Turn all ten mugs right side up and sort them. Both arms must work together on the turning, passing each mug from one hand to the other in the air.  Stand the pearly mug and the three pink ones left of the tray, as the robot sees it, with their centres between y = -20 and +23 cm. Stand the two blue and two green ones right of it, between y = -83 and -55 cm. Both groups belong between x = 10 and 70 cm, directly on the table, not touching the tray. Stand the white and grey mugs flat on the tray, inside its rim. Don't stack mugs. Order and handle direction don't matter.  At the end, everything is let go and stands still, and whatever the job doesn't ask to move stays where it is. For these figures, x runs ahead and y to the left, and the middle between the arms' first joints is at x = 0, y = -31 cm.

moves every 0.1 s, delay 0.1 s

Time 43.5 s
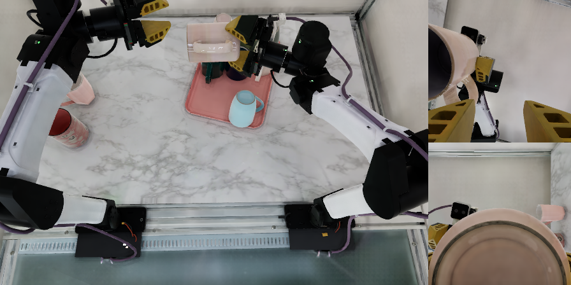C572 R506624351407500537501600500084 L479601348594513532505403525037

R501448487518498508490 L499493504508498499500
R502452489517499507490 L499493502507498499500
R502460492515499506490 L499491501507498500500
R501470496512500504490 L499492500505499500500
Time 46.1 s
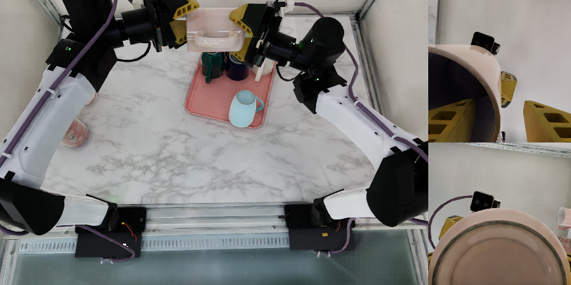C572 R506610347407488533493598517084 L494599347593511535506401514037

L506503509498500499462
L506503509498500499462
R499503501 L505501507499501498483
R498505499503500498490 L504504502495501499491
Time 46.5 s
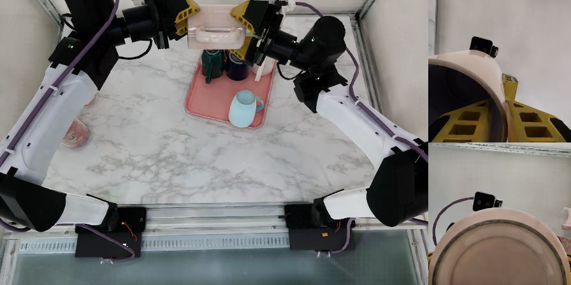C572 R507609348407487535491599513085 L494599349593510535506401511010

R498505498505500498490 L503505501494500499491
R497505497505499498490 L503505500494500499492
R497505497505499498514 L502505500494500500492
R497504497505499498509 L502505500494500500492
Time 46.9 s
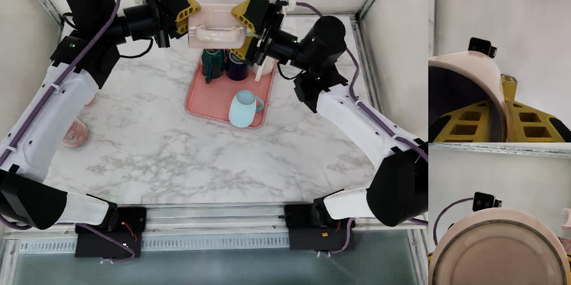C572 R507609349407487535491599512085 L494599349593509535506401510009

R498504498504499498508 L502505500494500500492
R500504500 L501504497499501501494
R500504500497500501500 L501503497500501501494
R500504500497500501500 L500503497500501501494
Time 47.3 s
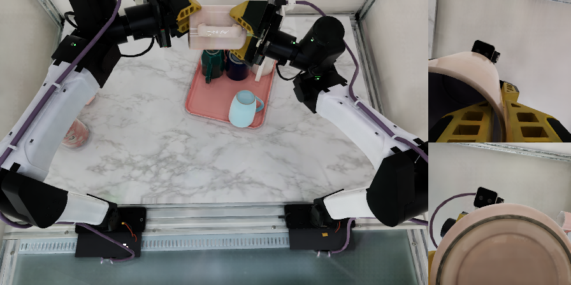C572 R507609348407487535494598519093 L495599350593510536504401516007

R502501498497499501500 L494499492501503501494
R504498495498498501500 L488495487503504500494
R514495492499497501500 L476506489500503505494
R524493489500497502500 L464517492498502510494
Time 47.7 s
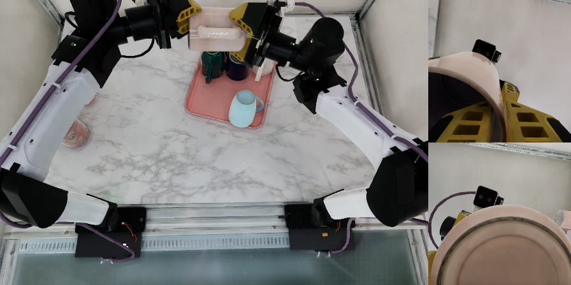C572 R506611347406488533494598519093 L494601350593512535505402519007

R539493490500498502500 L451533493497501523494
R554488496501502503500 L439545498499498534494
R561482500501504504500 L429558508502497544494
R553489495496501503500 L427572515503497550494
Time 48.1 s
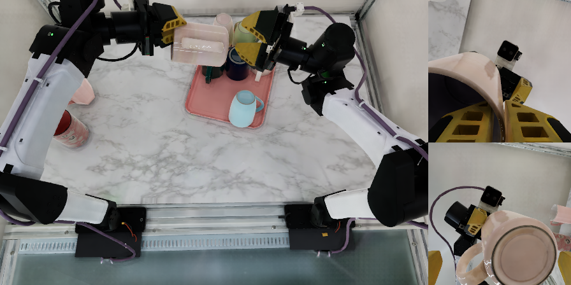C572 R516611346406487531494597524093 L483610349588533533524407529007

R536508495488498502500 L431572513503502552494
R529520500482498501500 L432565510504505552494
R521519502480499502500 L432555512505506550494
R516517503480500502500 L430550517505506549494
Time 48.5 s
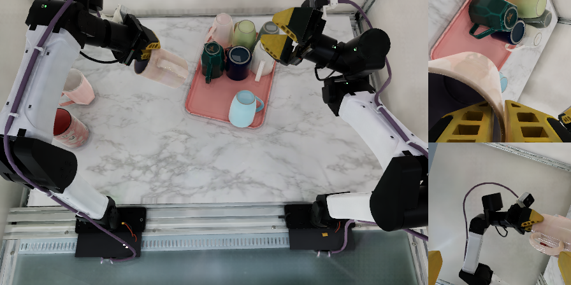C572 R527608345406483531494594533093 L464638354558576530564435540007

R510516503480499503500 L430548521505505549494
R508516504480499503500 L429548524504504549494
R508515505481500503500 L435544522503504544494
R507516506480501502500 L442542519501504540494
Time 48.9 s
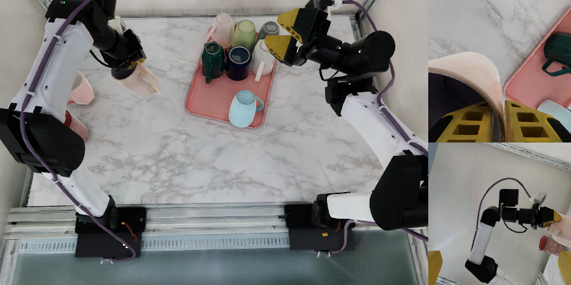C572 R529608344406483530493594534093 L447657358518595524587473542007

R507517507480501502500 L458533516502504529494
R507518507479501502500 L471523516503505520494
R506517506480501502500 L482518515506506512494
R504514505482500502500 L487519515508506508494
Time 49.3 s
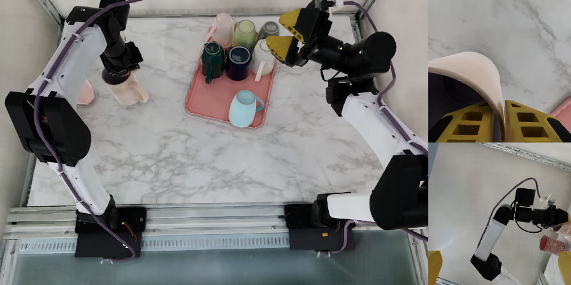C572 R530609345406483531493595530093 L438670360495598519590496542007

R502510503486500501500 L488523511506506506494
R501506502490500501500 L488521507505505506494
R500504501494500500500 L488510508505505505494
R500502500 L487507507504505505494
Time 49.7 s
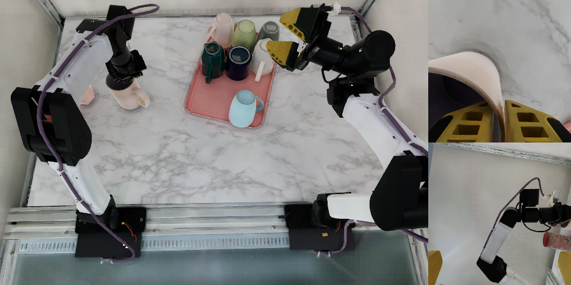C572 R531611346407486533492598518093 L438678360493598519591498542007

L487506506503505504494
L488506505503505504494
L488506505503505504494
L488506505503505504494
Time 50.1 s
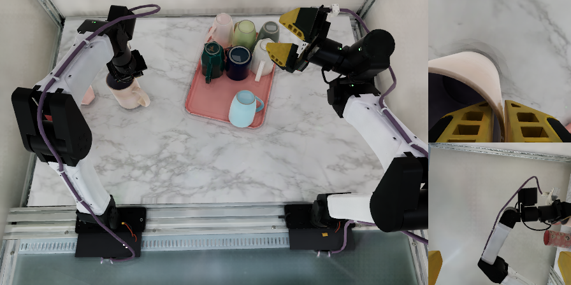C572 R531612346407487534492599515093 L438678360493598520591498541007

L487506505503505504494
L487506505503505504494
L490505504502505504494
L490505504501504504494
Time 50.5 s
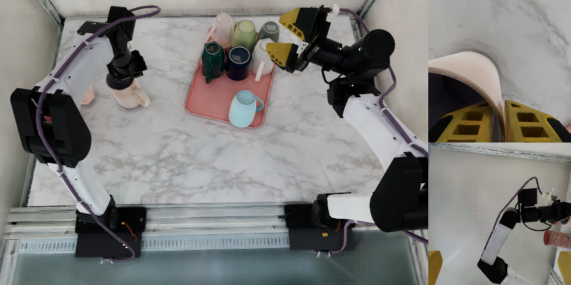C572 R531612346407487534492599515093 L438678361493597521592498540007

L490505503501504503494
L490505503501503503494
L490505502500503503494
L491505502
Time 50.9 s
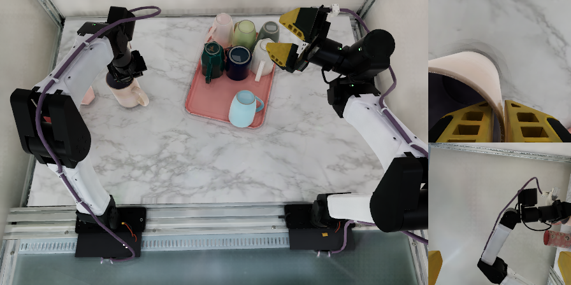C572 R531612346407487534492598515093 L438678361492597523593498538007

L491505501
L492505500
L494505499
L495504497
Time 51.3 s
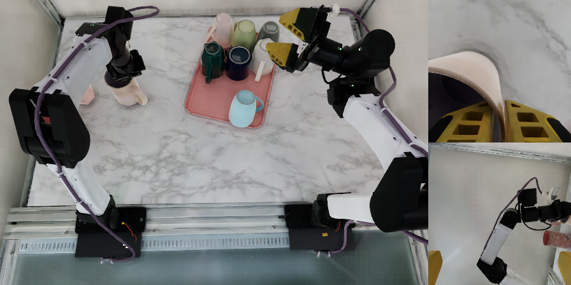C572 R531612346407487534492598516093 L437679362492597524593498536007

L496504497
L496504497
L496504497
L496504497
L496504497
L497504497
L497504497
L497504497
L497504497
L498504497
L498504497
L498504497
L499502498499500500494
L500500500500500500494
L500500500500500500532
L500500500500500500532
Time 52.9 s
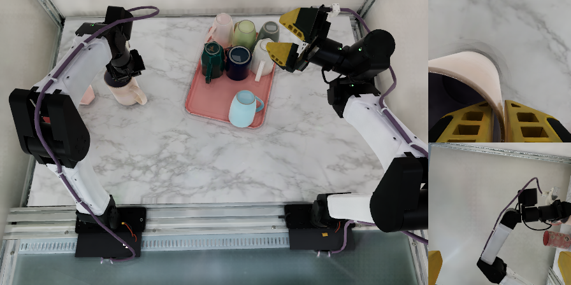C572 R531612346407487534492598517093 L436679362491597525593499536011

L502499500500500499523
L509491501502502497500
L512487502504502496500
L511488502503502496500
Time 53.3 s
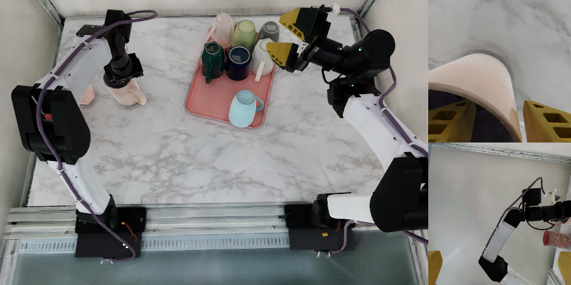C572 R531612346407487534492598517093 L433682362488597521592503538037

L510479500503502496500
L509470497502502496500
L511452499502504496500
L514437501503506495500
L528444510505518492500
L540462514505528490500
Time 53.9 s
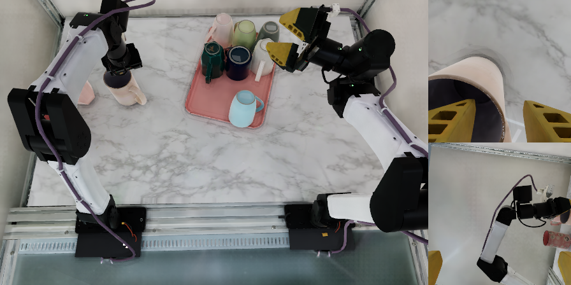C572 R531612346407487534492598517093 L435671365490596526594500535037

L553482515504539489516
L562493520504546488516
L567501523505551489523
L569504523507552489516
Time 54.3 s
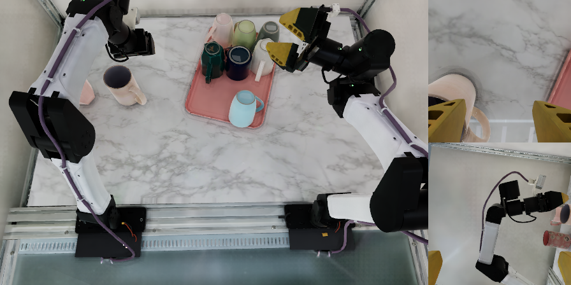C572 R531612346407487534492598517093 L448662371509594533600491501056

L569501520511553489524
L570495519515553488516
L570490518519553487508
L571488518522553485500
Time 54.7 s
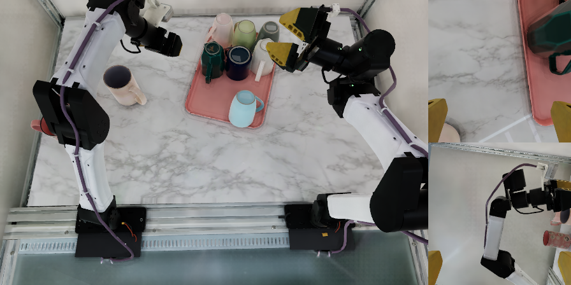C572 R531612346407487534492598517093 L466663376531590530587486453082

L569489515524551485500
L568490513525549485500
L560499510522541487500
L553506510519533488500
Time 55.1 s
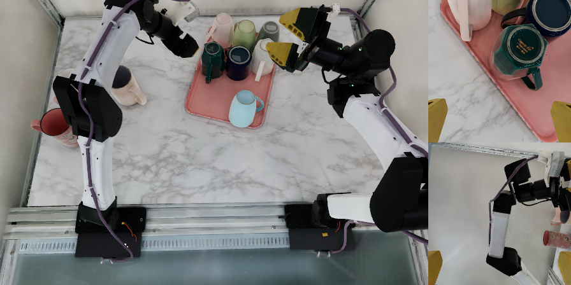C572 R531612346407487534492598517093 L483662380553581527555491417082

L538510506512522491500
L526509505508514492500
L517503505505508493500
L513501504503505494500
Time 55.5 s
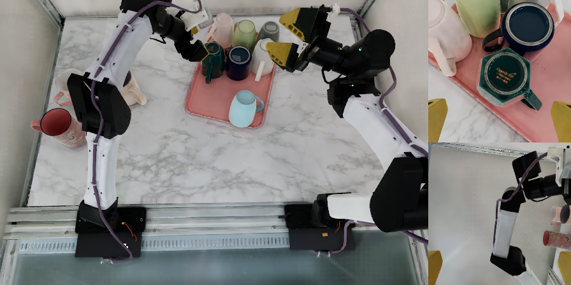C572 R531612346407487534492598517093 L492665381561576523537499407082

L511502502501504494500
L511502501501504495500
L511503501500504495500
L510503501500504495500
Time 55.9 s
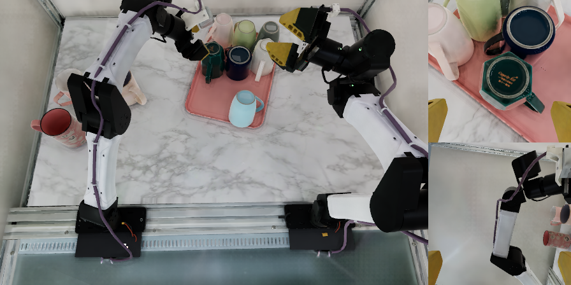C572 R531612346407487534492598517093 L493664381562575524536500407082

L509504501500503495500
L507503501500502497500
L505501501
L502502500
